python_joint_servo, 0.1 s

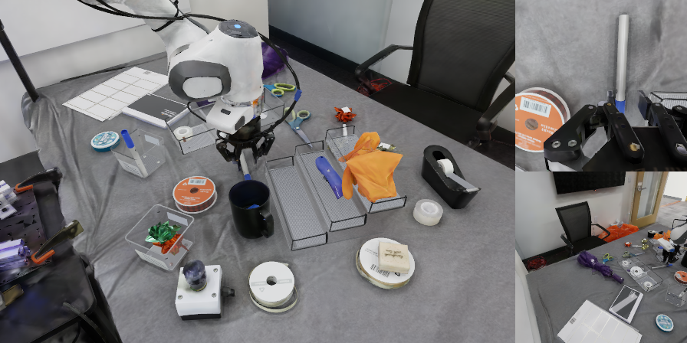R joints -19 40 2 -109 8 149 87, 600 -167 39, 3 10 -99, 92 -39 -1, 36. Camera 273 -745 601, 39 64 -66, 82 -57 -6
arm.servo_j([-0.333, 0.696, 0.040, -1.900, 0.142, 2.595, 1.522])
arm.gripper.move(0.036)

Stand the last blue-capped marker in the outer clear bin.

arm.servo_j([-0.467, 0.708, 0.137, -1.908, 0.239, 2.601, 1.367])
